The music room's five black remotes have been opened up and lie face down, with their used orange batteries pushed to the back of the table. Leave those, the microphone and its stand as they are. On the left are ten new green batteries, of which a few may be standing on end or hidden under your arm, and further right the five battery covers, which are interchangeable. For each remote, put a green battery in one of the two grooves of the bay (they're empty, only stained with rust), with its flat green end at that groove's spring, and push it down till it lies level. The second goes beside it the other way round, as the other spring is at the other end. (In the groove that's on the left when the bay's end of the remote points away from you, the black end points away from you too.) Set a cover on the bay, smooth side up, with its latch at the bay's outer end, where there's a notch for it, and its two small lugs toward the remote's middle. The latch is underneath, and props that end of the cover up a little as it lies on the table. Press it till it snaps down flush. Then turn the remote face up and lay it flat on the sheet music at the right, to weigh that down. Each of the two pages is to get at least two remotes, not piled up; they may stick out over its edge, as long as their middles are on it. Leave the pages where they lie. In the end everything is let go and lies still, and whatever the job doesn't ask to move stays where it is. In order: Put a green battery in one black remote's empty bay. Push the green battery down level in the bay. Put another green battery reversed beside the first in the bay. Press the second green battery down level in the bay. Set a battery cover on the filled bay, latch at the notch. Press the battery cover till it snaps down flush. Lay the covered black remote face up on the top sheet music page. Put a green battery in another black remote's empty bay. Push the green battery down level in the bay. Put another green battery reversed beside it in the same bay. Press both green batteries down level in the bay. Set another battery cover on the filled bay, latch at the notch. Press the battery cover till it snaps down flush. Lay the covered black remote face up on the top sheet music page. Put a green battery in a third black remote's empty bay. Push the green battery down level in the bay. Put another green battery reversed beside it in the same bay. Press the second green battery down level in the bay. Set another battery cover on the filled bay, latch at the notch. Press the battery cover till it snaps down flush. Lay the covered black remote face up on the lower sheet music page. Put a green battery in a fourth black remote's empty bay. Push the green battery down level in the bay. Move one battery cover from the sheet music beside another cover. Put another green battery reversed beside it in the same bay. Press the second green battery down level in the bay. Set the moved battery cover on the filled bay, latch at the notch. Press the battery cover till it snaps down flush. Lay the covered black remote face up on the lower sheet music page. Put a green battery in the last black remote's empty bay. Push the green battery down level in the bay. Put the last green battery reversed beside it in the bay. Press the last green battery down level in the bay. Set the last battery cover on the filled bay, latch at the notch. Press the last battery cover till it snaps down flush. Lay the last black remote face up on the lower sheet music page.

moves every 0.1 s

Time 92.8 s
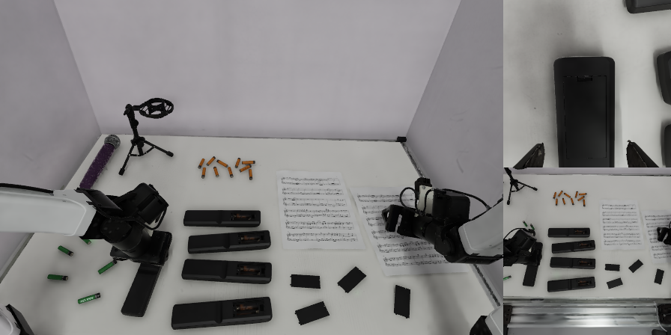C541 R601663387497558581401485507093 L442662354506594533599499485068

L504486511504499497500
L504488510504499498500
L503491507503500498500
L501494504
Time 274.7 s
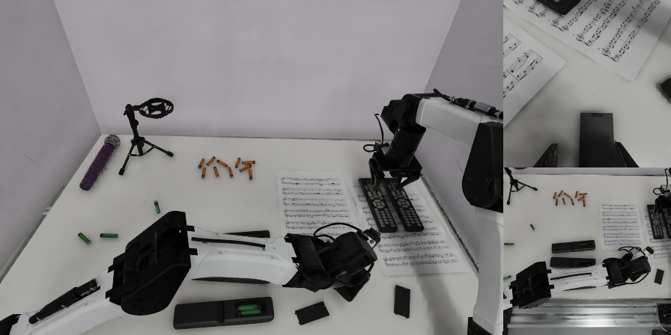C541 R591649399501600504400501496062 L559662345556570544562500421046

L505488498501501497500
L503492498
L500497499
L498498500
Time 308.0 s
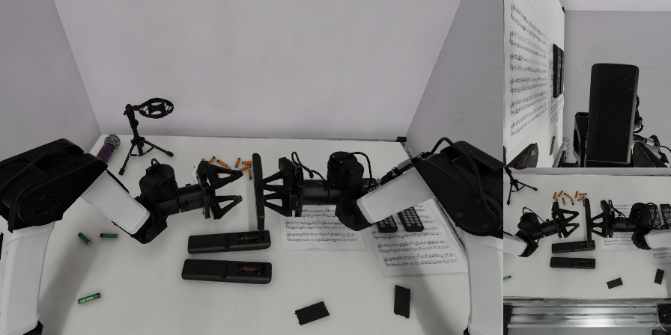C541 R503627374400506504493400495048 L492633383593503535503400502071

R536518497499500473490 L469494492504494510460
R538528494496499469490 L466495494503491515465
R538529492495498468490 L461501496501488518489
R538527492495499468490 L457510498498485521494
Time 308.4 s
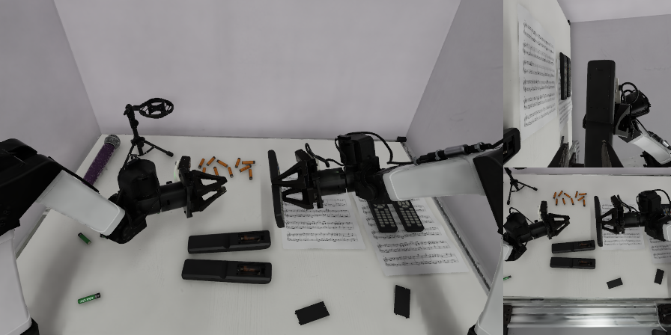C541 R514628375405531506469405493048 L482628380590511543513401497028

R540525491495499468490 L455519499495484523500
R542523490495499468490 L454524498493484524500
R542520490494499468490 L453525497492484525500
R543518489494499469490 L452526495490483525500
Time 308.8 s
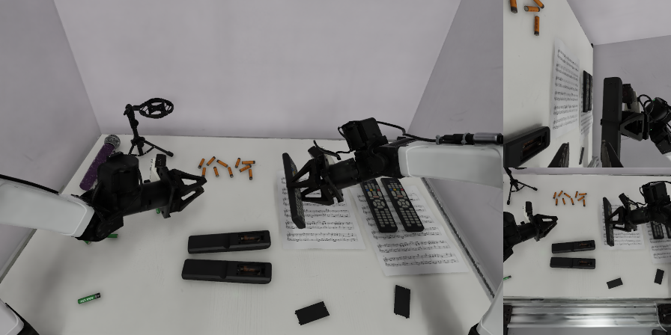C541 R524631376417556508444418494048 L470628379578527556532405502028

R544516489494499469490 L451526494489483525500
R545520488493499469490 L452522494490483524500
R545522489492499468490 L451519496490483523500
R544522491493500469490 L451518496490483522500
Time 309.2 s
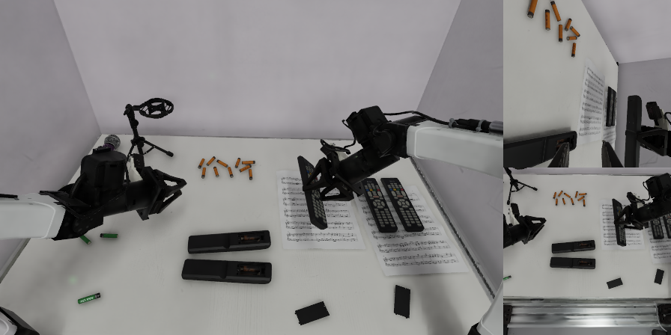C541 R535632376436576509423436494048 L458629377562544565548413512028

R543522493493500469490 L451515496489483522500
R543528496494501470490 L452511496490483521500
R544533498494501470490 L453506496491484521500
R544543498494501470490 L453502497491484520500
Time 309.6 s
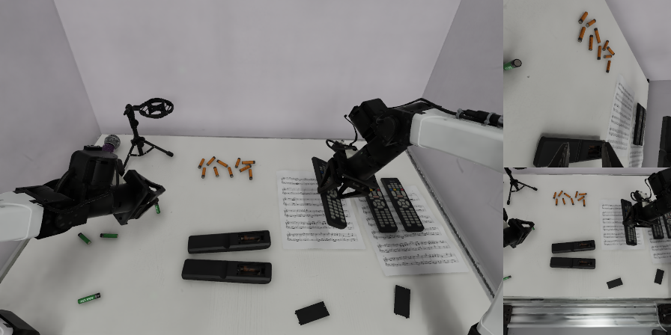C541 R546634377457589512410457494048 L445631375542559569561425527028

R544550499494502469490 L452501497491483520500
R543552499495502470490 L453501497490483519500
R544554497495502470490 L453501496490484519500
R540557494494501472490 L453511497489484520500
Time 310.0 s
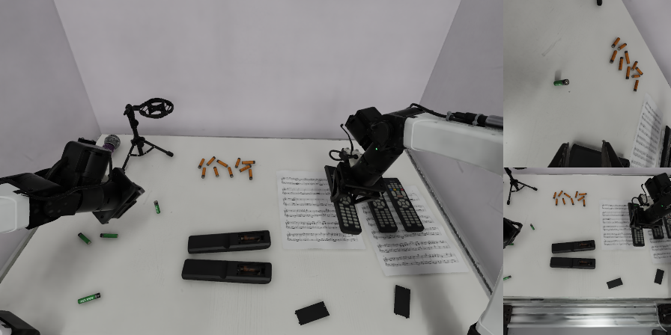C541 R556642378480597515402481496048 L433632374521569569567439541028

R536559493493501475490 L453520498488484520500
R526548495494500482490 L465519499490488516500
R518543494494501487490 L467525497489489515500
R512538493494500492490 L467525496490489514500
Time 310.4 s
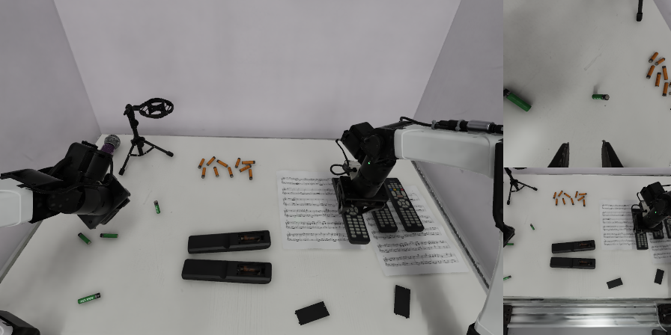C541 R562651379494599515400494497048 L423638373503577563570453553028

R509537491494500494490 L468524496491490513500
R509535488492500494490 L464529495490488514500
R508532487491500494490 L460534492488488515500
R508527488491501495490 L466531492489490513500
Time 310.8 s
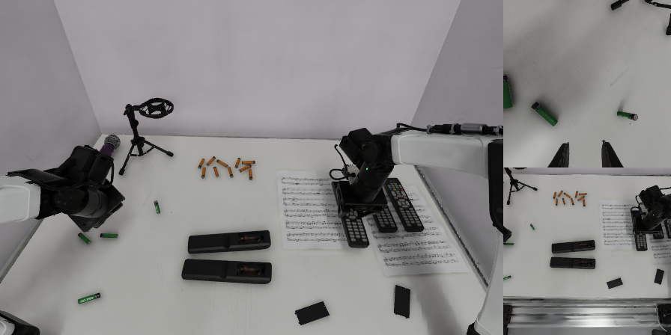C541 R563655379495599515400496497048 L415644373490581558569464563028

R508525488492501495490 L463533489488489514500
R508523487492501495490 L465531489488490514500
R507523487492500495490 L467529490489490513500
R508523487492501495490 L469528489489491512500
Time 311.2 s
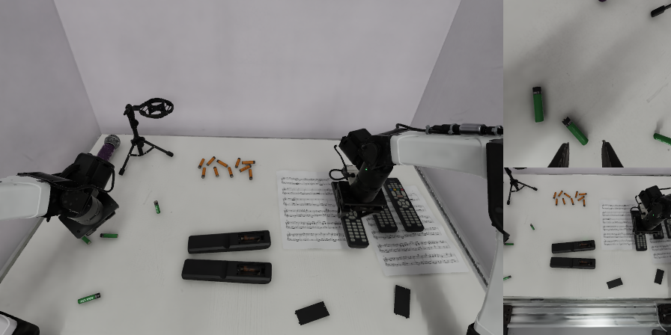C541 R563655379495599515400496497048 L407651372477583550567476571028

R508523487492501495490 L472524489490492511500
R508521487492501495490 L474522490491492510500
R505513491494501497490 L476520491491493509500
R503504495497500498490 L479518491492494508500
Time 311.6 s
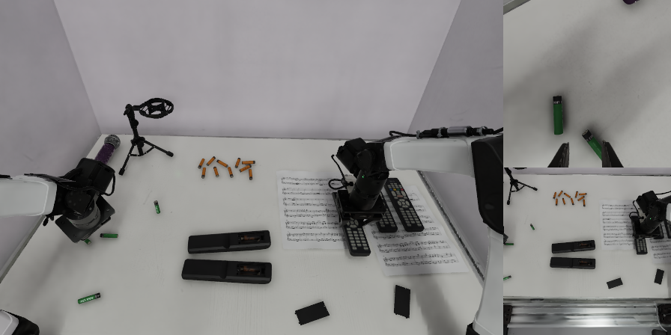C541 R565661377499600509400499497048 L402655371469584544564484575028

R501499497 L483515492493495507500
R501498497 L485513492494496506500
R501498498 L486514492494496506500
R500498499 L485514492494495505500
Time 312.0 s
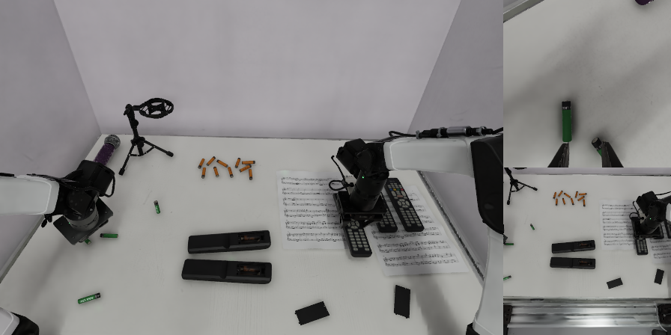C541 R565661376500600507400500497048 L399657370466585541563488577028

R500498500 L484515492493495505500
R499497501 L486513492494496505500
R499497501 L489510493495496504500
R499498502 L492508494496497504500
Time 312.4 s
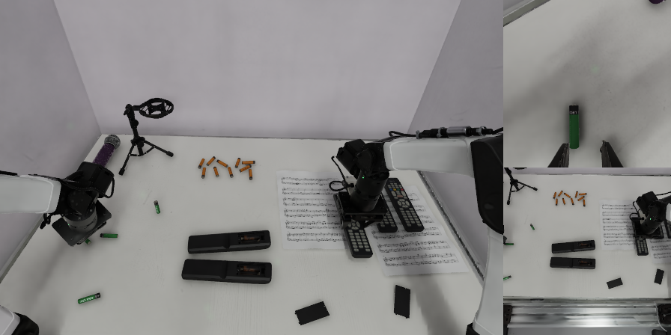C541 R565661375500600507400500497048 L398658370464585538562491578028

R499498502 L492508494496497503500
R499497502 L493508494496497503500
R499497502 L493508494496497503500
R499498502 L493507494497498503500
R499498502 L495504495498498502500
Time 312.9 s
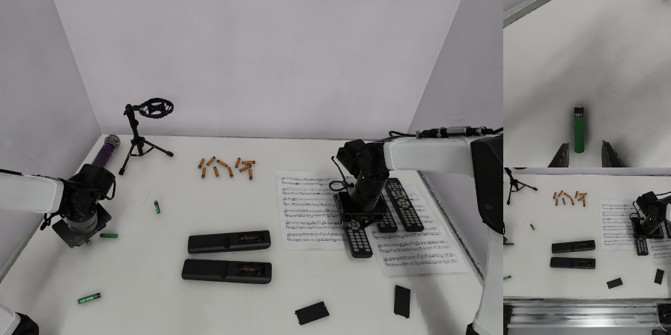C541 R565661375500600507400500497048 L397660369462585536561494579028

R499498502 L496501496
R499498502 L499501498
R499498502 L499501498
R499498502 L500501498
R499498502 L500501498
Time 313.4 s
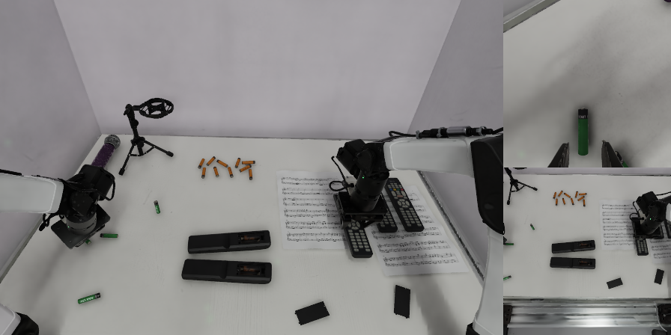C541 R565661375500600507400500497048 L396660369461585535560495579028

R499498502
R499498502
R499498502
R499498502
R499500502 L502502499499501499500
R499501502 L503503498498501498500
R499507501499501500490 L503509499497501499500
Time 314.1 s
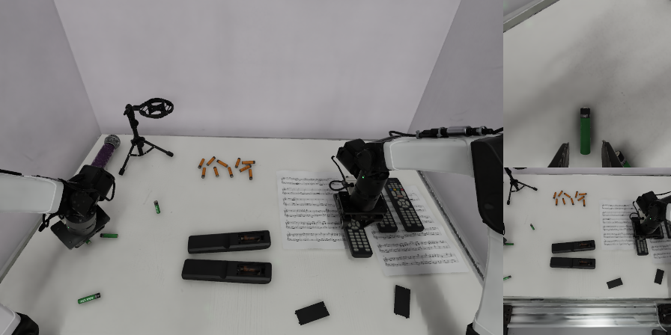C541 R565661376500600507400500497048 L396661368461585534560496580028

R499511501 L503513499496501499500
R499512501 L503513500497501499500
R499514501498500500490 L504511502
R500516499497500499490 L504508504500501498500
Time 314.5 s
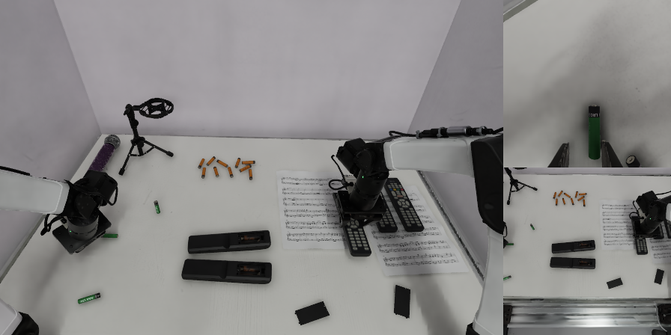C541 R565661376500600508400500497048 L395665366459586530560501580028

R500518498496500499490 L505508506
R500519497496500499490 L505509507500501498500
R500517498496500499490 L505505507
R500515498496500499490 L505504507
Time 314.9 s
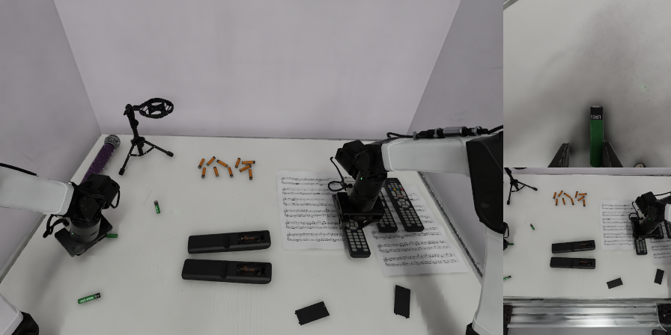C541 R565663376500600507400500497048 L395667366459587528560503580028

R500514497497500499490 L505503507502501497500
R500513497497500499490 L505503507501501497500
R500512497497500499490 L505502506
R501512497497500499490 L505502505
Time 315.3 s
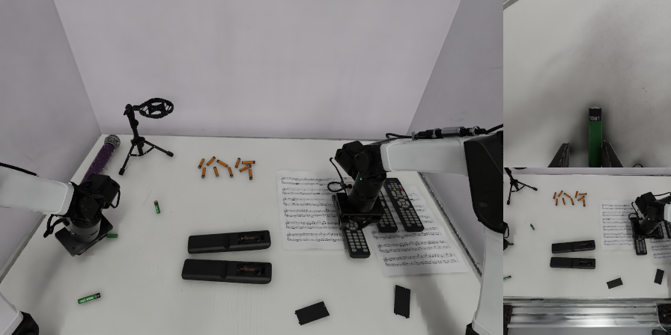C541 R565664377500600507400500497048 L395667366459587528560503580028

R501511497497500499490 L505502505
R500508498 L505503505
R500504498 L505502505
L505502505
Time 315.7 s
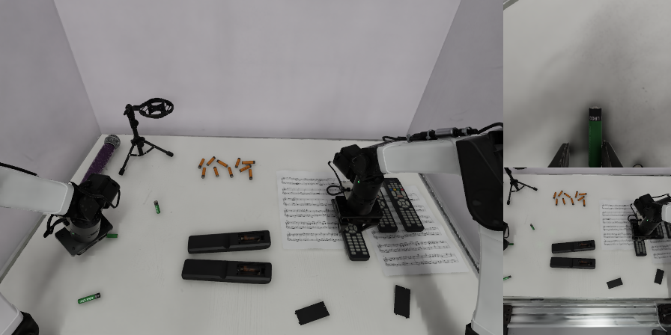C541 R565666376501600505400501497048 L395667366459587528560503580028

L505502505
L505502505
L505502505
L505502505
L505502505
L505502505
L505502505
L505502505
L505502505
R500500498499500500515 L505502505
R501500498499501500515 L505502505
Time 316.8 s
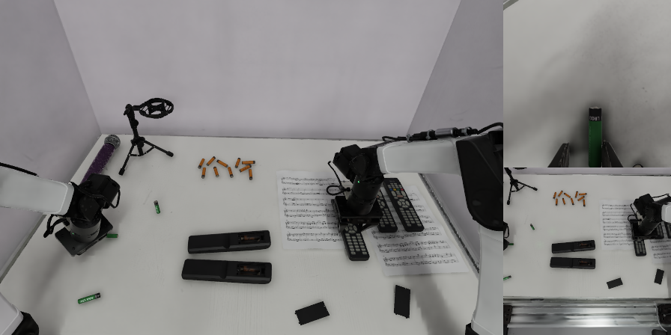C541 R565666376501600505400501497055 L395667366459587528560503580028

R501500499499500500512 L505502505
L505502505
L505502505
L505502505
R499485503502500501500 L507490511504501497500
R497471508505500502500 L508477516507501496500
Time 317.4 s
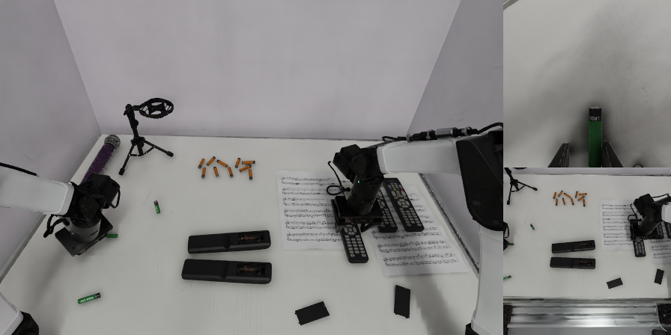C541 R565666376501600504400501497062 L395667366459587528560503580028

R498455507504500502500 L507463516508501496500
R498440506504500501500 L506450515509501496500
R500443502502500501500 L503456510511500498500
R503455495499500500500 L500472503510500499500
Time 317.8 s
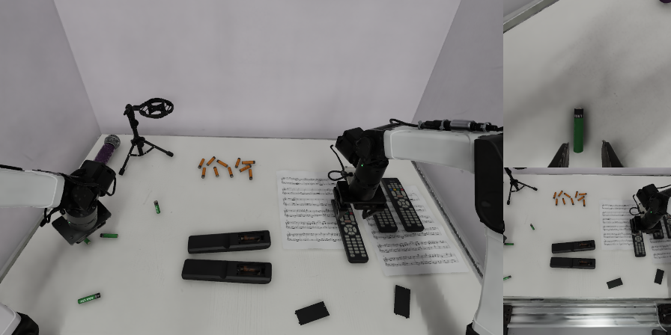C541 R564654378500600507400500497062 L397658370462586535560494580028

R504474490497500499500 L499488499506500500500
R504485492497501499500 L498499496502500501500
R502489497 L499501498
R500488501 L500502501502500501500
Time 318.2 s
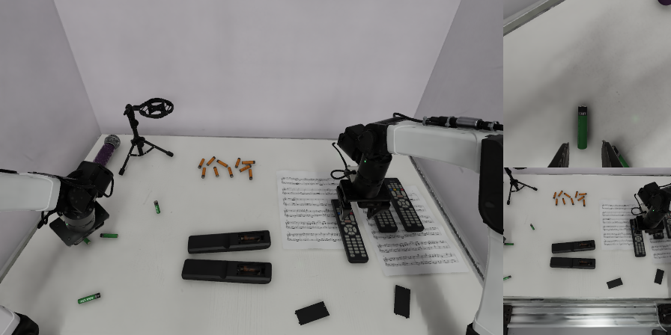C541 R565652375502600503400502497062 L396658368462585535560494580028

R499488504 L500504501501500501500
R499488505 L500505501
R499489505503500501500 L499506500500500501500
R499492503 L500503501
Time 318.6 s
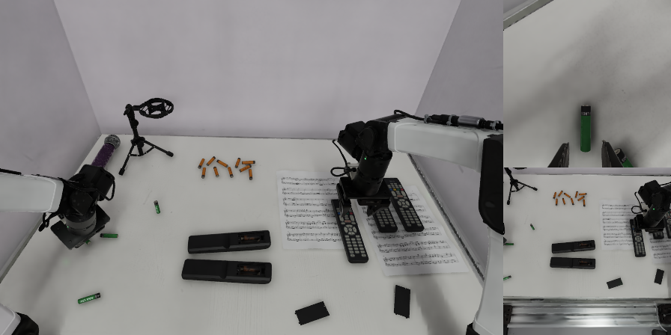C541 R565650376501600504400502497062 L396661368461586533560496580028

R500495501
R500496501 L500498503
R500498501 L500496503
L500496503
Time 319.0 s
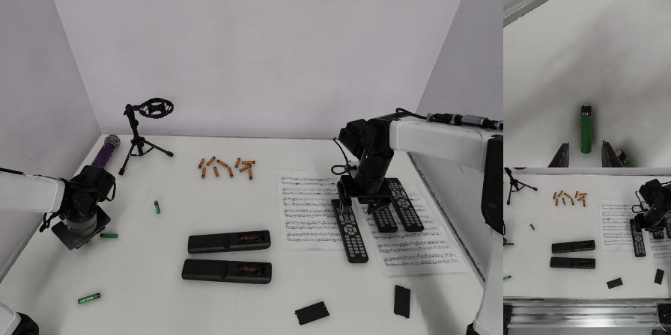C541 R565649376501600505400501497062 L396661368461586533560496580028

L500497502
L500497502
L500497501
L500497501
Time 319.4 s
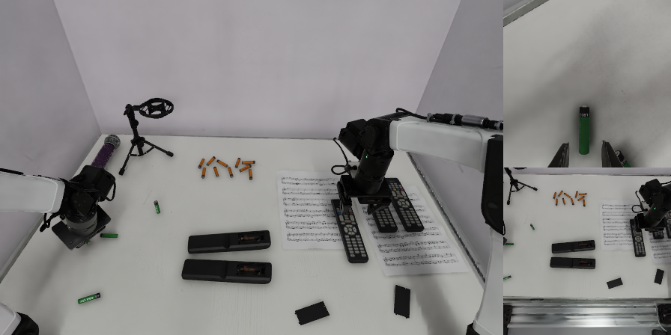C541 R565649376501600505400501497062 L396661368461586534560496580028

L500497500
L500497500
L499498500
hold
